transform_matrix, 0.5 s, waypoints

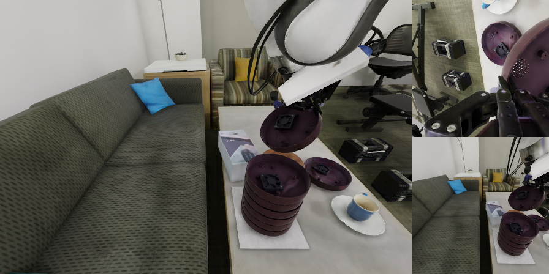R 620 109 347, 2 -61 -79, 31 75 -58, 4. Camera 264 472 547, 82 -13 -55, -17 -98 -3
matrix: -0.950 0.311 0.023 0.620 0.232 0.754 -0.614 0.109 -0.208 -0.578 -0.789 0.347; gripper: 0.004

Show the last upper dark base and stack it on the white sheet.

matrix: -0.942 0.336 0.017 0.542 0.333 0.939 -0.082 0.142 -0.043 -0.071 -0.997 0.275; gripper: 0.000
